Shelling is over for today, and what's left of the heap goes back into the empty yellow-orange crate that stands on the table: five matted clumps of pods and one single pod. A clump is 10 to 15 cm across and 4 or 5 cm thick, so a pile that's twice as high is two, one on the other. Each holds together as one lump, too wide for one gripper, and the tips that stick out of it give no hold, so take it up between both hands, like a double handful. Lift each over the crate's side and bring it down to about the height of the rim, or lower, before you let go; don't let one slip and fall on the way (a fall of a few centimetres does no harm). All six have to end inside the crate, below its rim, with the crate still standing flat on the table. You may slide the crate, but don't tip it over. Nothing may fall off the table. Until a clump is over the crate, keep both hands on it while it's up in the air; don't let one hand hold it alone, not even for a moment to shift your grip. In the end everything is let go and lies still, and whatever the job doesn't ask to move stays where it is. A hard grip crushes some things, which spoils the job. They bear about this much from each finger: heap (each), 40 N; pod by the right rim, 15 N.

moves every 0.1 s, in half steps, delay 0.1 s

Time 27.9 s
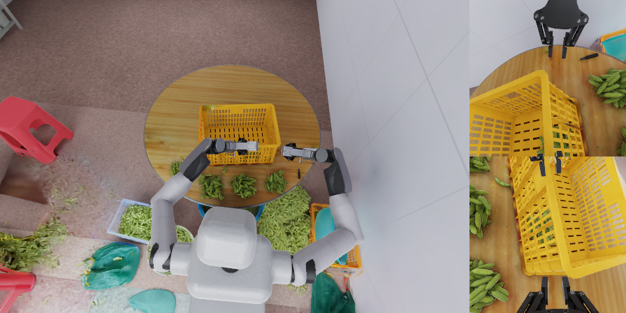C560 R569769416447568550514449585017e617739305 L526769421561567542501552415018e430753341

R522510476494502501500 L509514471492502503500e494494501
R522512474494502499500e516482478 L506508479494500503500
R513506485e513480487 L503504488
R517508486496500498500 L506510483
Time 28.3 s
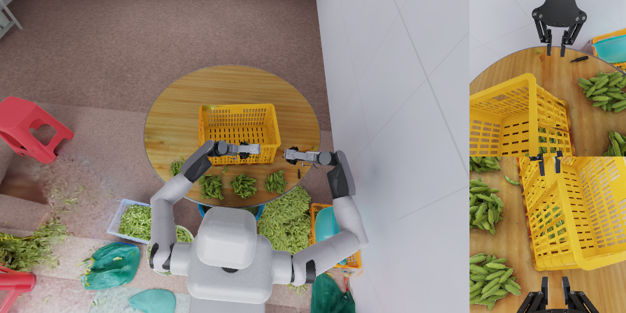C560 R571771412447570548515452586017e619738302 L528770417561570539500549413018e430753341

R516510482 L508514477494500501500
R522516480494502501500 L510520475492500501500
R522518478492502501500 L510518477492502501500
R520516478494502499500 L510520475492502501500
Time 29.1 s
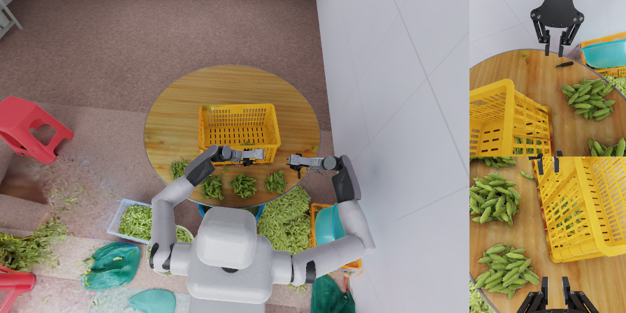C560 R577776404445572542515459590017e622735297 L532776408561573532499541409018e430755340

R517512490498502498500 L503512490
R515518487496502500500 L507522485496498500500
R516524482494502501500 L508526483494498501500
R516526482 L508524483
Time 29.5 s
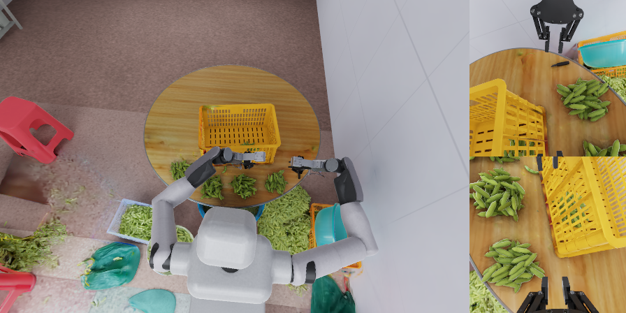C560 R579779401446573541515461591017e623734295 L534780405560574531499539408018e431756339

R518526482496500498500 L509524485496500500500
R518526482494500499500 L508526483494500501500
R516524482494502501500 L507524485
R518524482494502501500e505488489 L507526485494500501500
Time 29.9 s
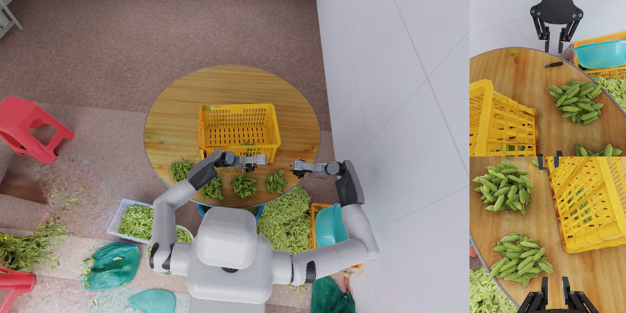C560 R581784398445574539515463592017e624734293 L535784402560574529499537407018e432758338

R515516489e505486493 L505516489
R514514495 L503518492
R512520497 L505526491
R513530493 L505532491496500500500
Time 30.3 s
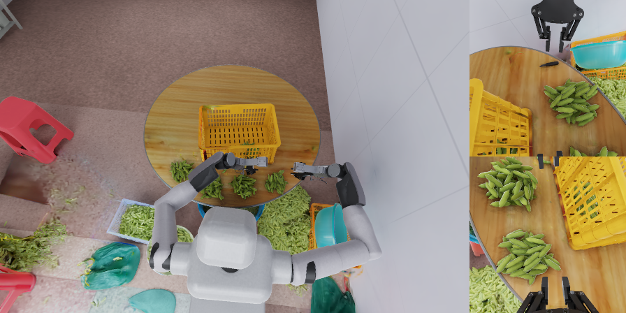C560 R583787397445575538515464592017e624733292 L537788400560575528499536407018e432760337

R515532491496502498500 L505532491
R515532489 L505530493
R513530491 L507532491
R513532491496500500500 L505530493496498502500
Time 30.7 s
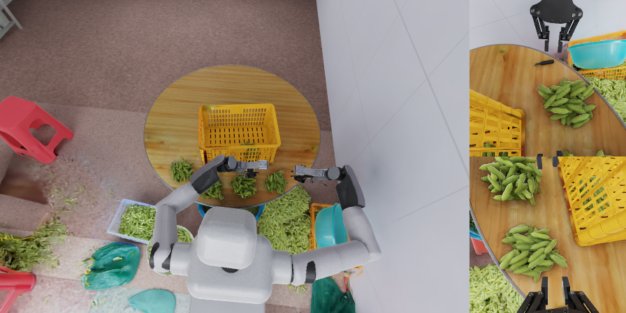C560 R584793395445575537515465593017e624734291 L538793399560575527498534406018e433762336

R513530491 L503530492
R507520493 L502520496
R506518495 L502520496
R508522495 L504520498
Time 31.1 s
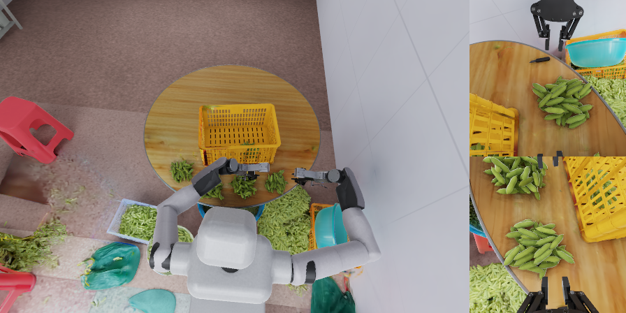C560 R586797394445575536515467593017e624734291 L539798398560576526499533406018e434764334

R508524495 L504524496
R508522495496500498500 L502522496
R508520495 L502520496498500500500
R506518495 L502518496
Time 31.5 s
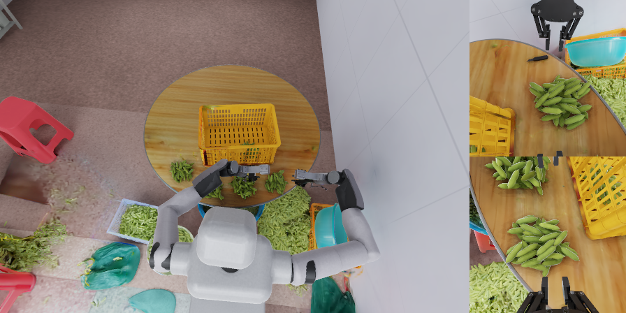C560 R586801393445576535515468594017e624735291 L540801397560576525498533406018e435765333

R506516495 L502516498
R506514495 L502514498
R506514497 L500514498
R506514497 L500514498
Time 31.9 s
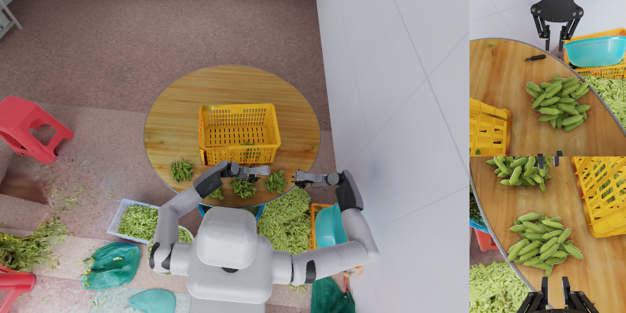C560 R587803393445576535515468594017e624736291 L541804397560576525498532405018e436766333

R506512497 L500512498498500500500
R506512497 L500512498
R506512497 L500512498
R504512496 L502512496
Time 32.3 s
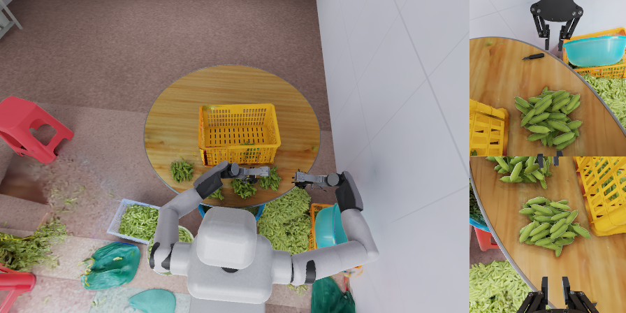C560 R588805392445576535515468594017e624736292 L541806396560576525498532405018e436767332

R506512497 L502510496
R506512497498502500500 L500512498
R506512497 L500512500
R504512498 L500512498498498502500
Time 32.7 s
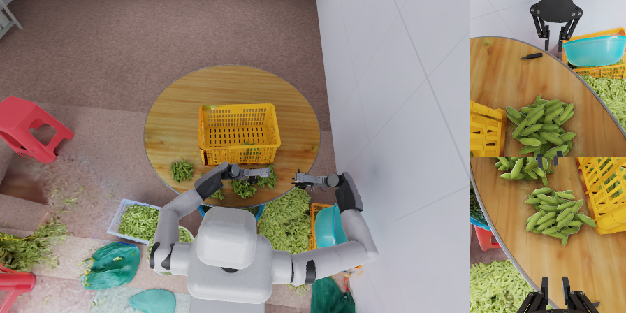C560 R588807392445576535515468594017e623737292 L541807396560576524498532405018e436767332

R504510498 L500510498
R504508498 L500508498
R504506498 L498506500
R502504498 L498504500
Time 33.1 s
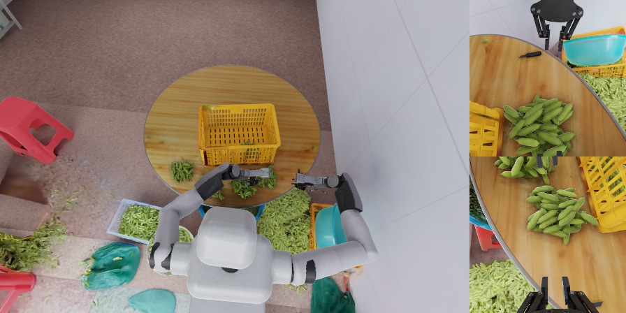C560 R588808392445576535516469594017e623737292 L542808395559577524499531405018e437767332

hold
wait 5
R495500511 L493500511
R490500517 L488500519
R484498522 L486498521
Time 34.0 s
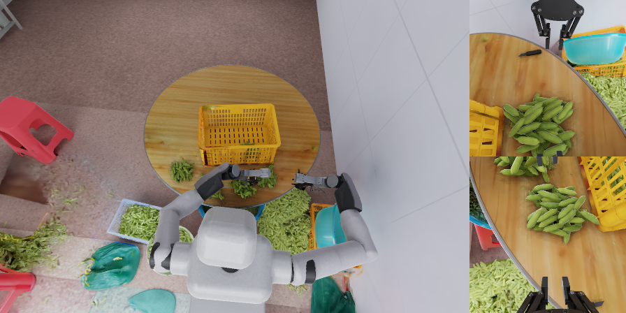C560 R588809393446576535516469594017e623738293 L541809397559577525499532405018e437767332

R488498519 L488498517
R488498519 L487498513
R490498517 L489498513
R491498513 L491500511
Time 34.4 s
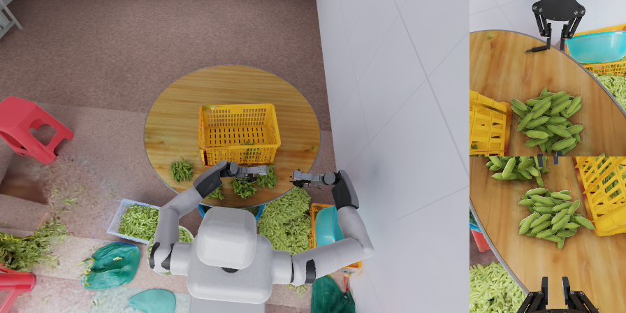C560 R585809396446576535516469594017e621739296 L538809401559577525499532405018e436766333

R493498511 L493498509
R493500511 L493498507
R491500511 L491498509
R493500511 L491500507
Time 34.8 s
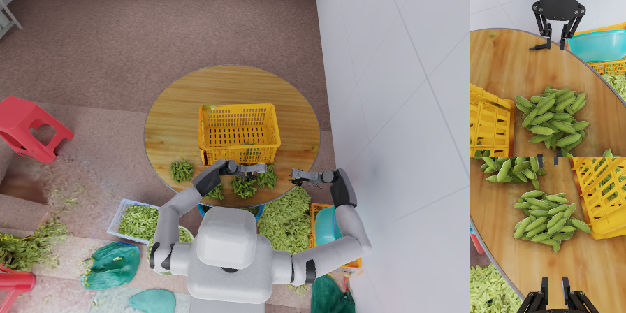C560 R584809398446576535516469594017e620740298 L537809403559577525499532405018e436766333

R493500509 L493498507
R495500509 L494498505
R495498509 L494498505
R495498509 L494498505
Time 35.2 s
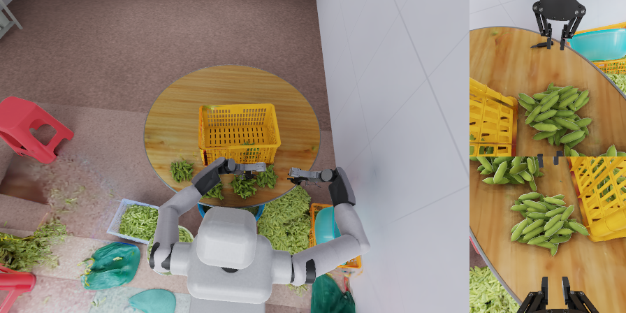C560 R583809400446576535516469594017e619740299 L536809404559577525499532405018e436765334

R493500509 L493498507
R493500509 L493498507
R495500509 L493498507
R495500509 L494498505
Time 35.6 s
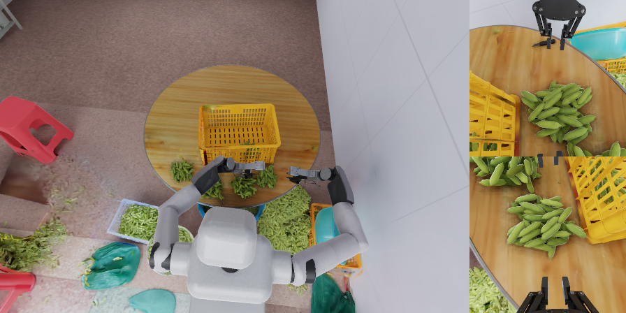C560 R582809402446576535516469594017e619741301 L535809406559577525499532405018e436764334

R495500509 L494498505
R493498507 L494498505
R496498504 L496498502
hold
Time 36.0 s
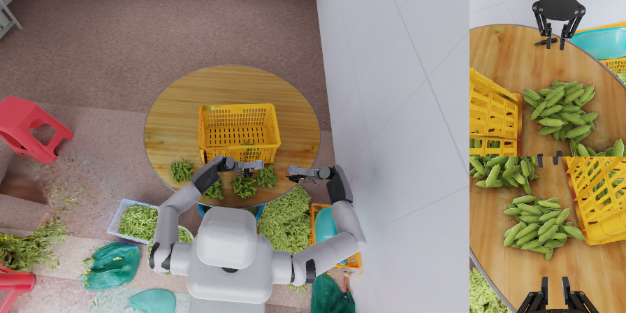C560 R581809403446576535516469594017e618741302 L534809407559577525499532405018e436764335

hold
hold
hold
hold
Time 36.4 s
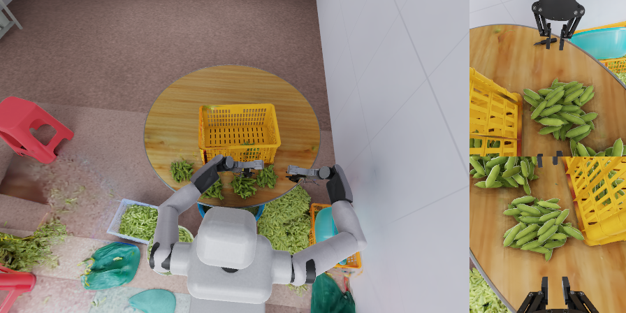C560 R581809403446576535516469594017e618741302 L534809407559577525499531405018e435764334

hold
R487500495 L487500495
R477500490 L477500490
R473502486 L473502488
R477502486 L473504486
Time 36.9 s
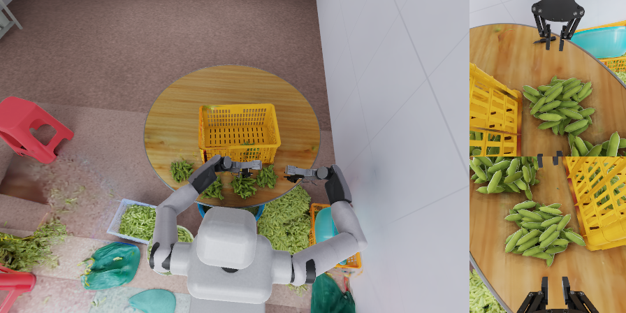C560 R577808402445576535516469594017e618741301 L531809406559577525499532405018e432764333

R475502486 L473504486
R475502486 L472504484
R477502486 L475502486
R477500486 L475502486
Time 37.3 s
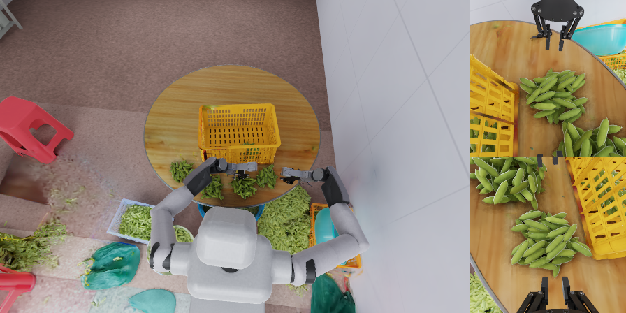C560 R572809400446576535516469594017e619741299 L525809404559577525499531405018e427765331

R475500486 L475502486
R473502486 L475502486
R474502484 L473502486
R474502484 L473502486
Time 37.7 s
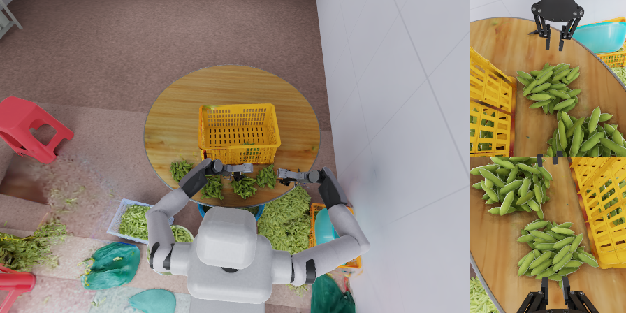C560 R566809397446576535516469594017e620741298 L520809401559577525499531405018e422765328

R475500486 L473504486
R475500486 L477502486
R475500486 L477502486
R475502486 L475502486
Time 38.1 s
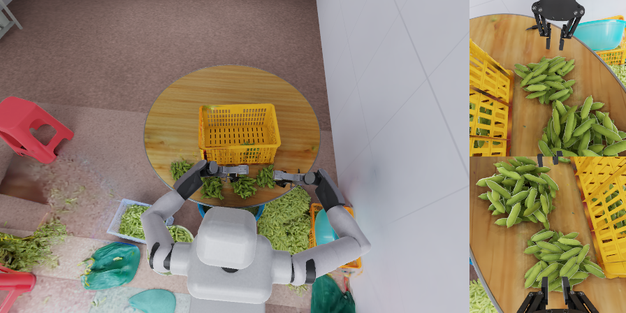C560 R561809395446576535516469594017e620741297 L515809399559577525499531405018e417765325

R475502486 L472504484
R475502486 L472502484
R475502486 L475502486
R475500486 L475502488
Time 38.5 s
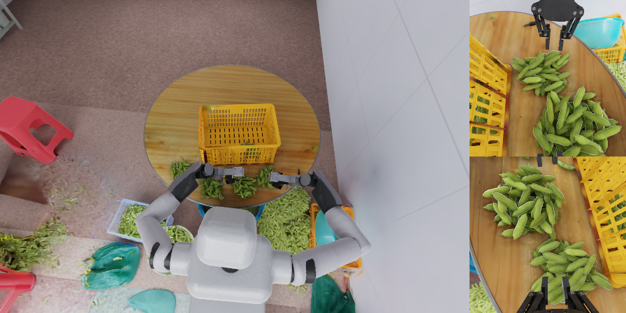C560 R556809393445576535516469594017e620742296 L509809397559577525499531405018e412765322

R477500486 L477502486
R487502491 L485502489
R489502491 L487502491
R487502491 L487502491
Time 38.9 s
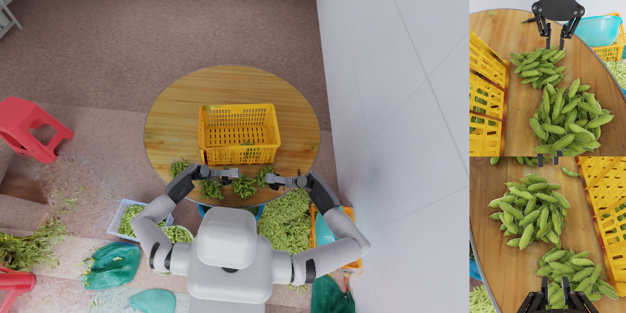C560 R552809391445576535516469594017e620742296 L505809395559577525499531405018e409764320

R483500492 L485502491
R485502491 L487502491
R485500491 L487502491
R487502493 L487502491e495506486
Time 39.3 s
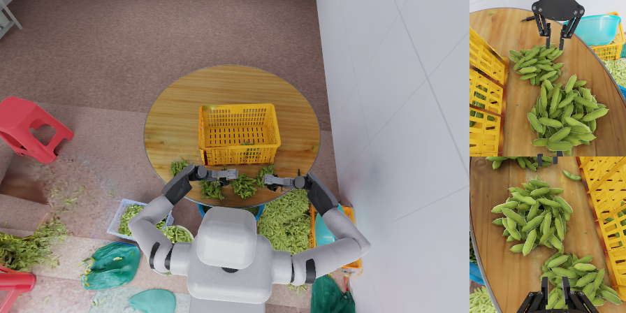C560 R549809390446576535516469594017e620742296 L502809394559577525499531405018e407764318

R489502495 L489502493e497506488
R489502493 L491502493
R487500493 L491502495
R489500495 L493502495
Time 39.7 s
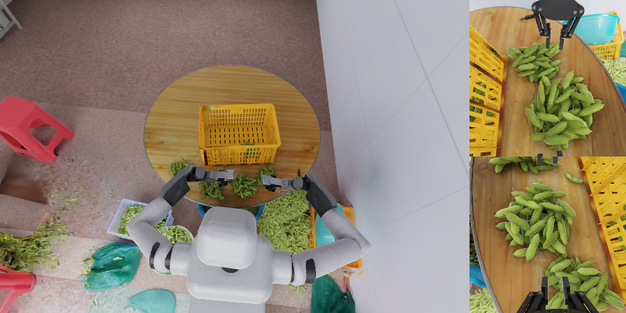C560 R547809389446576535516469594017e620742296 L500809393559577525499531405018e406764316

R489502495 L493502493
R489502495 L493502493
R489502495 L491502495
R489500495 L491500495
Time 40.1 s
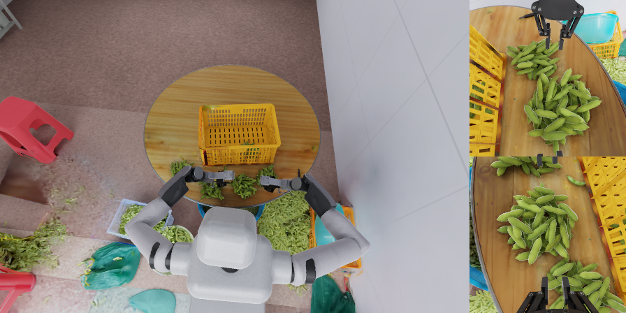C560 R546809388446576535516469594017e620743296 L498809392559577525499531405018e404763315

R489500495 L491500495
R489500495 L493502495
R489502495 L493502495
R491502495 L493502495
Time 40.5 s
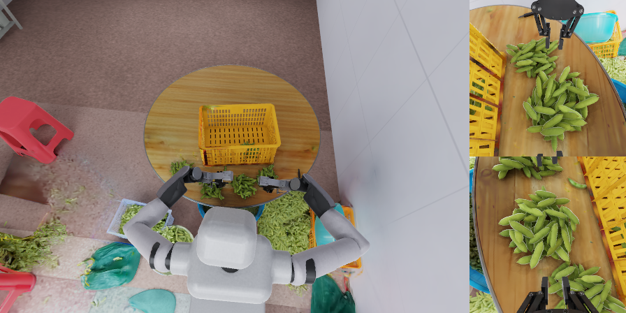C560 R544809388446576535516469594017e620743296 L497809391559577524499531405018e403763314

R496502496 L498500496
hold
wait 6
R496510502502504500500 L501510508502502498500
R492520505504508502500 L503520514504504498500
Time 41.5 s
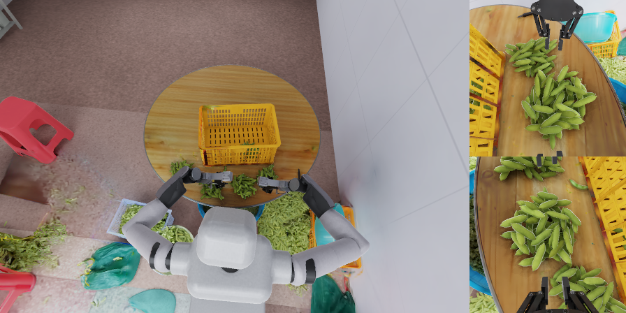C560 R544809388446576536517468593017e620744296 L497809391560576524498532405018e403763314

R488528501504508502500 L502528518504502500500
R490530501504510502500 L504528518506502499500
R490528501504510504500 L504526518506504499500
R492520499502506502500 L501520512
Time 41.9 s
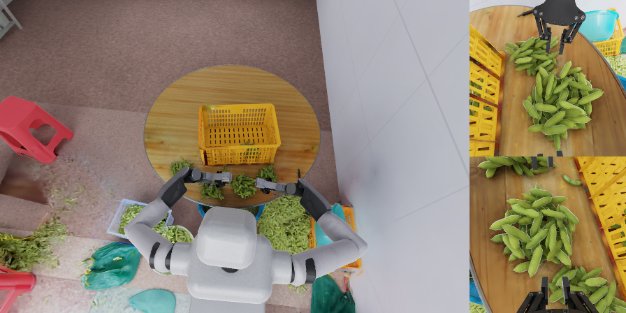C560 R542815389448573544525464590017e619746295 L497815394561575525496535406018e405764314

R492520499500506502500 L503520508504502500500
R492520501504508502500 L507520505506502499500
R494524499504508502500 L506526499504502502500
R494524497502506502500 L506524499504502500500
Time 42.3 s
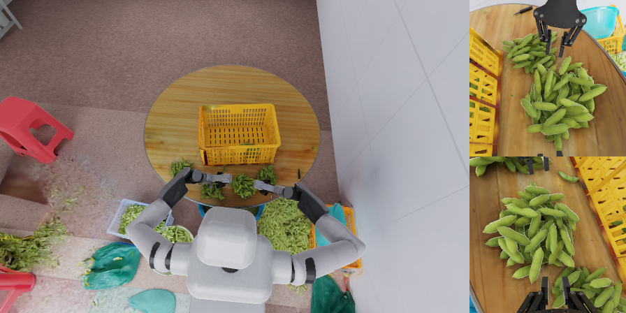C560 R541818390450572548530462588017e618748294 L498818395561575526494537407018e406765314

R494522497502506502500 L506522501504502500500
R498520498502506502500 L504522502504502500500
R498518498502506502500 L504518502
R498514500 L502518500504502500500
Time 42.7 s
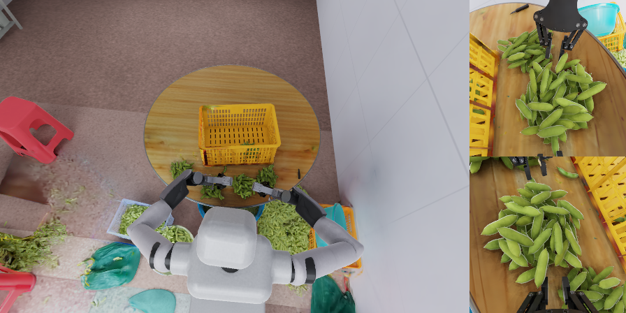C560 R540822390451570552534460585017e617750293 L499822395562573527493539408018e407767314

R492510499 L508510499
R490504503 L510506499
R490502503 L512502501
R490500503 L510502501
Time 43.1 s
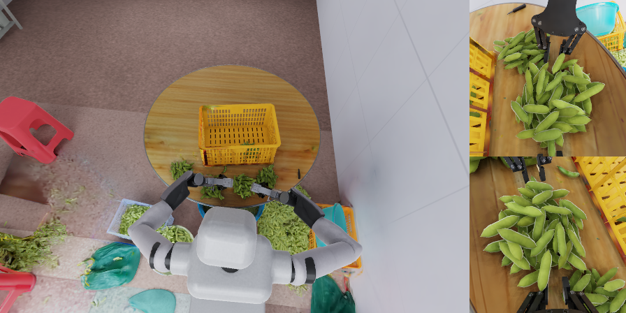C560 R538823390451570552534460585017e616752293 L500824395563573527492540409018e407767314

R488500501 L510500501
R488500501 L510500501
R488500503 L510498501
R486498503 L512498501
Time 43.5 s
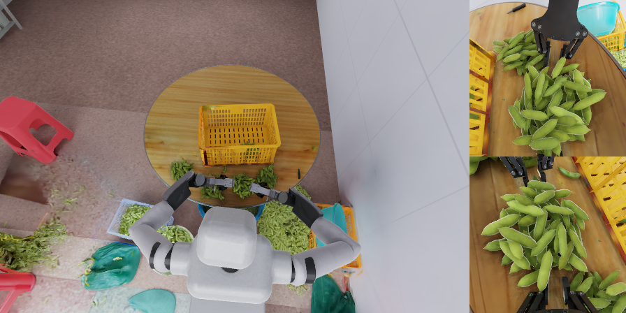C560 R537824390452570552535460585017e616752294 L501824395562573528493540409018e408768314

R484498501 L516498499
R482496502 L520500496
R480496502 L521500492
R478494502 L525498492
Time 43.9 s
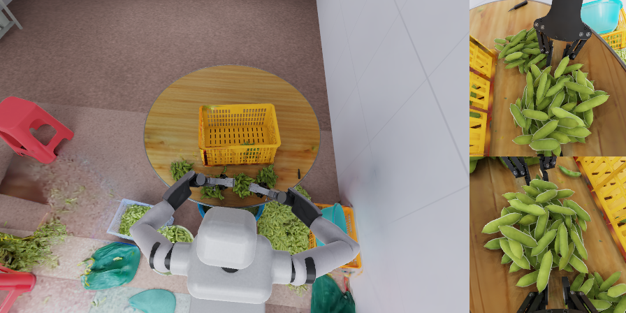C560 R537825390453571552535460585017e615753295 L501824396561574529493541409018e409768314

R474494502 L529498489
R474494500 L527498487
R474494498 L527498485
R476494496 L527498485
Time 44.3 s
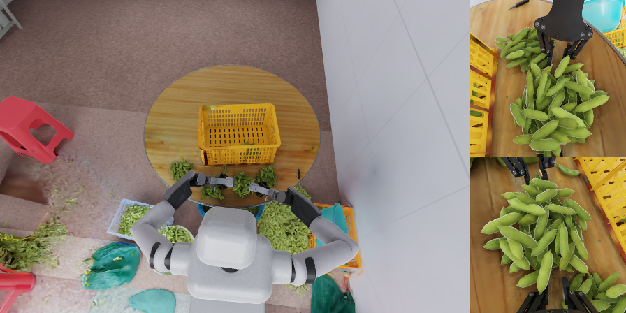C560 R537825391454571553535460585016e615753295 L501824397560574529494541409017e409768315

R476494496 L527498485
R476494496 L527498485
R476494496 L527498483
R475494494 L527498483
R475494494 L527498483
R476494496 L527498483
R476494496 L527498483
R475494494 L527498483
R475494494 L527498483
R476494496 L527498483
R476482496 L527486483
R477470494 L527474485
R480460496500496504500 L525464486500506496500
R478454498503496506500 L523460486500504496500
R478452500505496506500 L521458486500504496500
